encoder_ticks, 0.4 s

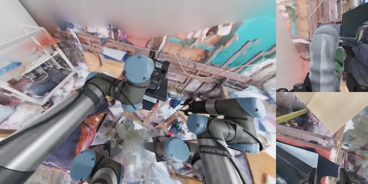R joints -109 -44 -139 -69 109 93, 230 -378 235, 37 19 -91, -89 35 -29, 40. L joints -119 -79 -113 -21 91 -270, 448 -144 445, 73 -41 -55, -47 27 -84, 58. Camera 53 5 747, 55 -12 -83, -12 -99 7
811,1553,470,1262,3288,3105,40,697,1147,767,1815,3083,-1020,58

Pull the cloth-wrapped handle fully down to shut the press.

833,1562,459,1267,3272,3130,40,700,1157,694,1910,3079,-1021,58
